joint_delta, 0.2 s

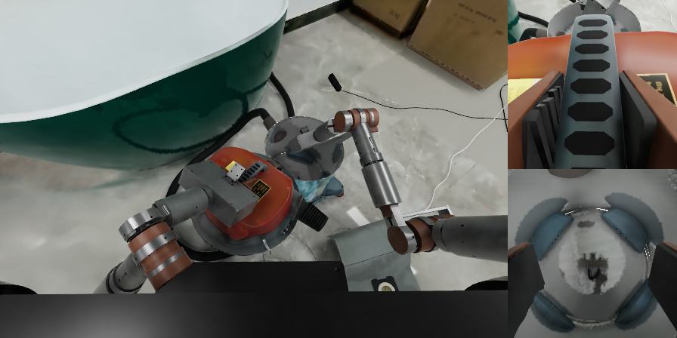R joints -71 93 92 -83 4 76 -12, 684 -190 294, 39 16 -91, 38 -93 0, 60. L joints -79 -110 165 -127 45 92 -17, 427 16 511, 59 -50 -64, -65 -76 0, 25. Torso joints 103. Base. Camera 155 1 1029, 50 -1 -86, -1 -100 1

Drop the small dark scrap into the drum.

R500499500476502524500501 L500500500500500500500475 B500500500
